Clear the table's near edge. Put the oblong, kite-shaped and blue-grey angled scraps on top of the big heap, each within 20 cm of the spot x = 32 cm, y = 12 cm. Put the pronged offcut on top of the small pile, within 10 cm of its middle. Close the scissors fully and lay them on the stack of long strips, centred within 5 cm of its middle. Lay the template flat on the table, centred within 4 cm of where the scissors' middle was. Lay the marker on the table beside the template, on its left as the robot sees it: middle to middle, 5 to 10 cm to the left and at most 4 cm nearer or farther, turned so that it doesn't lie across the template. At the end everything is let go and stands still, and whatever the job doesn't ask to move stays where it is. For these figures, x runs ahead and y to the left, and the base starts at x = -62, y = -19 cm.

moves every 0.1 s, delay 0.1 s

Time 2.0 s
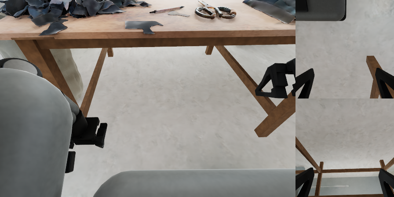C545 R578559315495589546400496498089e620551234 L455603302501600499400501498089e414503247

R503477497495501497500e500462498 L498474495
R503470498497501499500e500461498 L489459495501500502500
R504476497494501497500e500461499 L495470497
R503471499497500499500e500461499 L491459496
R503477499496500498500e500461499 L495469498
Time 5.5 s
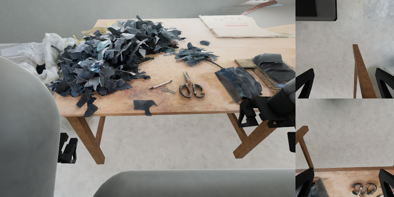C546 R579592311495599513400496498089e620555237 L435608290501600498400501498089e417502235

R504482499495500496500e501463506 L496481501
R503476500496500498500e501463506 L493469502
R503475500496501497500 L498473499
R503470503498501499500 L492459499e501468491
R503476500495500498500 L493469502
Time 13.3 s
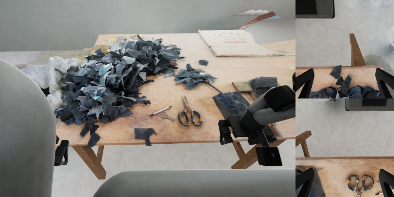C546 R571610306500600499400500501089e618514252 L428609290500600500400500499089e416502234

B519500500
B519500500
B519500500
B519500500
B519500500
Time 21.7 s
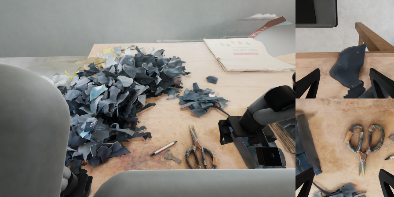C546 R573614305500600499400500500089e620518252 L439657278501600498400501499072e411530251

L499502505
L500503505
L500502504
L501501504
L500500504
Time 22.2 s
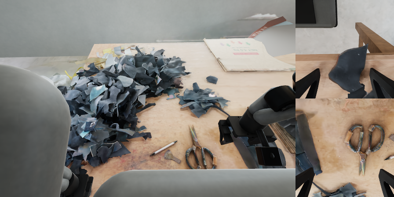C546 R573614305500600499400500500089e620518252 L439659279501600498400501499072e411532251

L500499504
L500499504
L500499504
L500499504
L500499504
L500499504
L500499504
L500499504
L500499504
L500499504
L500499503
L500499504
L500499504
L500499504501501500460
L500499504501501500460
L502499502500500500460
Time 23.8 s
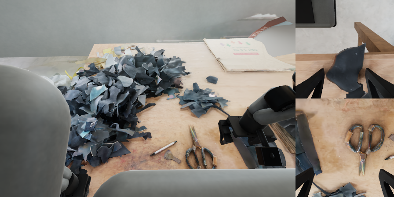C546 R573614305500600499400500500089e620518252 L438659279500600498400500499059e411532252

L501499501500500500460
L501499501500500500460
L501499501500500500460
L501488501
L501476501
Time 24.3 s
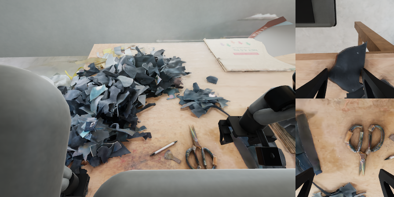C546 R573614305500600499400500500089e620518252 L439659279500600499400500499049e411531251

L501461496
L496453495
L496469493
L497488496
L501497496
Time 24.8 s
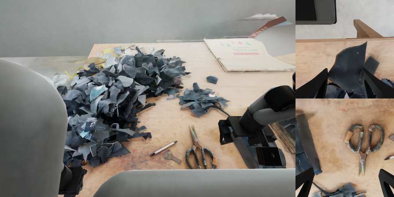C546 R572614305500600499400500500089e620518252 L438644280499600500400499499049e413520245

L500498495
L500498495
L501499495
L502499496
L501499498
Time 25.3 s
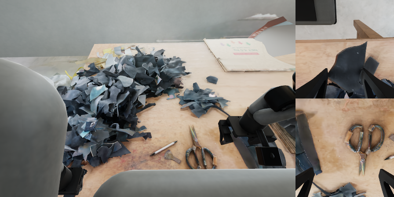C546 R573614305500600499400500500089e620518252 L438644279499600500400499499049e413520245

hold
hold
L498494514502498500490
L497489528503497500490
L496490526503498500490
L495489531504498501490
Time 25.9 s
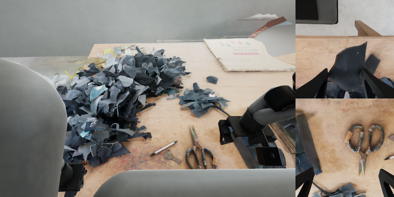C546 R573614305500600499400500500089e620518252 L439642283501600500400501497049e413520245

L493489531504496501490
L492488539505496501490
L493486540505496501490
L493487539505496501490
L494487538505496501490
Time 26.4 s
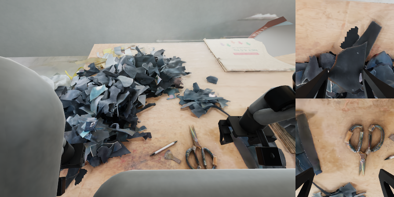C546 R573614305500600499400500500089e620518252 L437637298500600506400501490049e413521248

L493488539505496501490
L494488540504496501490
L494489540504496501490
L494490540505496500490
L494492540505496500490
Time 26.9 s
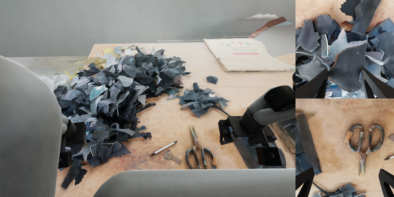C546 R573614305500600499400500500089e620518252 L435633314499599511401500484049e412523252

L494492539505496501490
L496493540505496501490
L496495541505495500490
L495496541504495500490
L496497539504496500490
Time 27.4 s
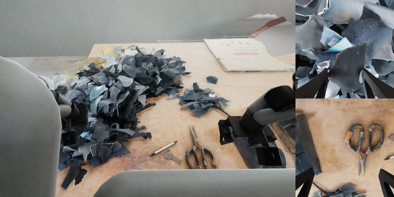C546 R573614305500600499400500500089e620518252 L432630335497598519403501476049e413528261

L496498539504496500490e502520517
L496499539504496500490e503521517
L496503535503495500490
L497506533503496500490
L497502538504496500490
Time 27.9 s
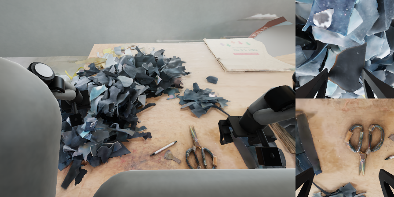C546 R572614305500600499400500500089e620518252 L430629353494596526405503469049e415537269

L496498540505496500490
L496499539504495500490
L497499538504496500490
L498501536504496500490
L500502531504496500490
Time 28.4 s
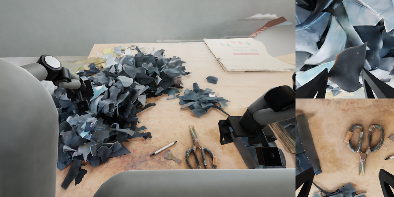C546 R572614305500600499400500500089e620518252 L427629371492595532407504462049e421545279

L501502525503497499490
L501501520503498499490
L499501514
L499504510
L499506507
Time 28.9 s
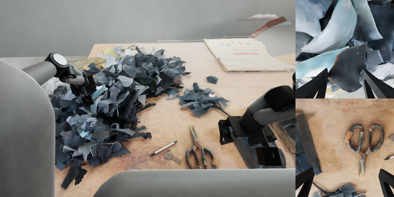C546 R572614305500600499400500500089e620518252 L426630381490593535409505459049e427550286

L500507505e505509503
L501505504e504509502
L500507502
L500507501
L499506503
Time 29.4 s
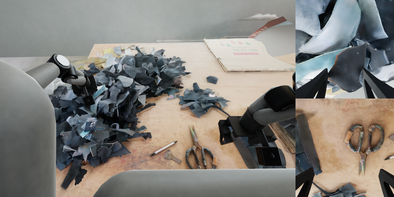C546 R572614305500600499400500500089e620518252 L426633383490593535409506460049e429553288

L498505503
L499504502
L500502501500499499520
L499500501500499499520
L498500501500499500518
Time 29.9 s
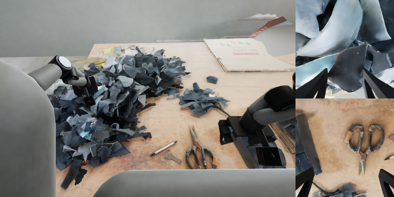C546 R572614305500600499400500500089e620518252 L426634384490593535409506459056e430554289

hold
hold
hold
hold
hold
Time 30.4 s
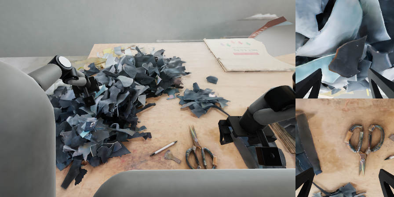C546 R572614305500600499400500500089e620518252 L426634384490593535409506459066e430554289

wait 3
L500486495
L500473491
L492474479501497499500
L484479472501492497500
L482488469500492498500
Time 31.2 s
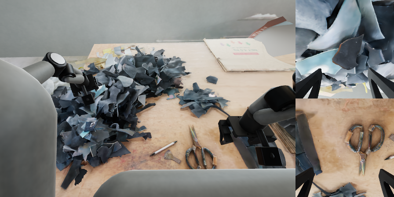C546 R573614305500600499400500500089e620518252 L427627379492593536411510456066e424549283

L481499465499492498495
L485504462498491496495
L484505461498491495500
L482502463499491496500
L484502463500491495500
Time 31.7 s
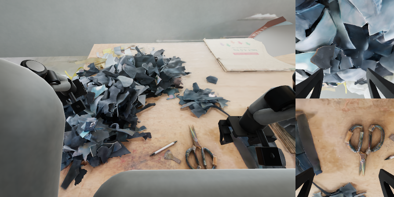C546 R572614305500600499400500500089e620518252 L420625365493594534418514444062e415541270

L486502463499491495500
L486503462499490495492
L486502462499490495492
L487502463499491495495
L485502463499491495500
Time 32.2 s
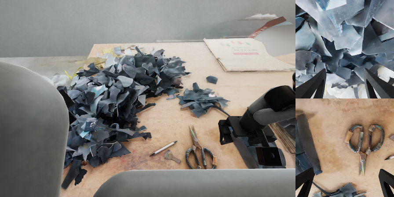C546 R573614305500600499400500500089e620518252 L412626347496594533431521431054e411530258

L487502463500490495500
L487502463500490495500
L488502463499491495493
L487502463499490495493
L487503464499490494500
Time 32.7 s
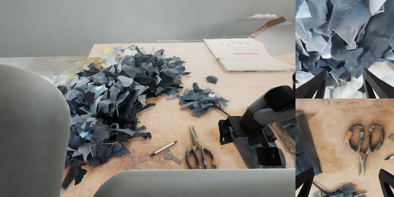C546 R573614305500600499400500500089e620518252 L406628330499594533445527421049e411522250

L489508464500490494500
L490511465500489494500
L490514464499489494500
L493519469499489494500
L494523473499489495500
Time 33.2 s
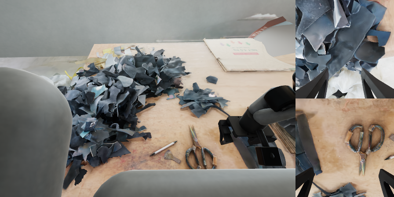C546 R573614305500600499400500500089e620518252 L402632314503594533462532413047e412518246

L494524475499490495500
L497517482499493496500
L500515488500494497500
L501514491500495497500
L501514490499496497500
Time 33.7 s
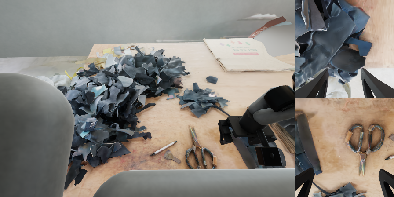C546 R573614305500600499400500500089e620518252 L399640307504594534475534409047e411521247

L501512491499496498500
L502509493500497498500
L501508493499497498500
L500507494
L501506495
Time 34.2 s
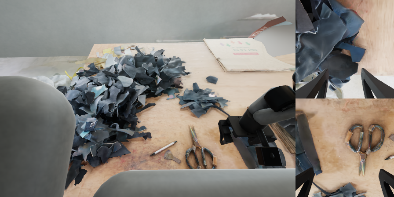C546 R573614305500600499400500500089e620518252 L399645304505594534481534408047e411524248

L502506495500498499500
L502505495
L500505494500498499500
L500504495
L500502496
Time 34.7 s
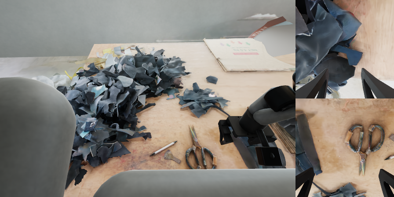C546 R573614305500600499400500500089e620518252 L399647303506594534483535408047e411526248

L502501497
L502500498
L502500497
L501500498
hold
hold
